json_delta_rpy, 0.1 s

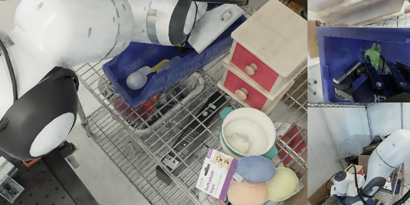R 819 152 43, 38 -11 -92, -92 -1 -38, 28. Camera 328 -250 885, 27 36 -89, 79 -61 0

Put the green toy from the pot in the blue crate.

{"arm": {"position": {"x": 0.1, "y": -0.2, "z": -0.4}, "rotation": {"roll": 0.0, "pitch": 0.2, "yaw": -0.1}, "grip": 0.11}}
